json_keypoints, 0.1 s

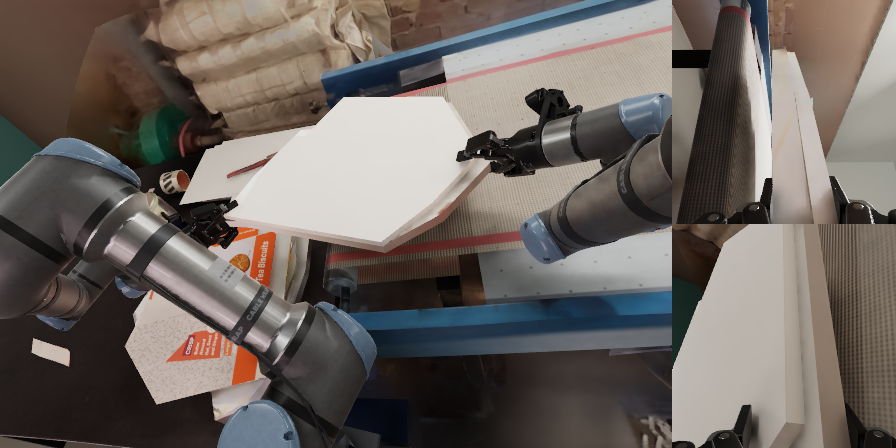R 587 109 298, 28 84 -47, 20 -53 -83, 63. L 478 648 295, 71 -70 0, 0 1 100, 39. Camera -7 5 899, 53 44 -73, 26 -90 -35
{"right": {"points": [553.3, 8.1, 354.2, 578.6, 130.5, 331.9, 594.8, 86.6, 263.4]}, "left": {"points": [392.9, 732.1, 294.9, 478.3, 647.9, 325.1, 478.1, 647.4, 265.7]}}

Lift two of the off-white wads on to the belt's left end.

{"right": {"points": [555.9, -5.8, 353.8, 586.1, 106.0, 314.8, 594.3, 81.4, 277.3]}, "left": {"points": [410.0, 720.2, 295.0, 493.7, 634.3, 305.5, 493.7, 634.1, 285.4]}}
